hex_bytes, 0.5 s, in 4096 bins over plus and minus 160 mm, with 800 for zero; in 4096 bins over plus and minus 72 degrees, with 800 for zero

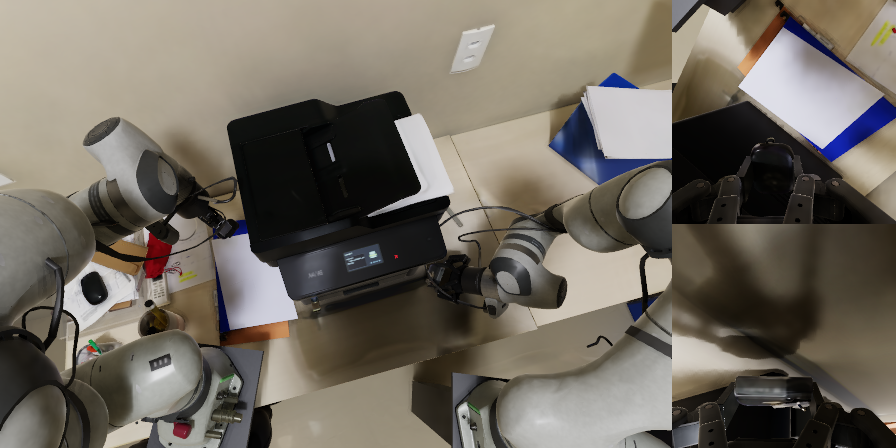R 242 1075 242, -63 73 27, -36 4 -93, 67. L -308 788 299, 23 97 -12, -76 25 60, 39. Camera 1127, -5 93 36, 100 5 0

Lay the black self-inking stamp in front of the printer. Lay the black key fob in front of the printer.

6D3D6F89E7277D7776B21A0E3295B27F48D6889FFF
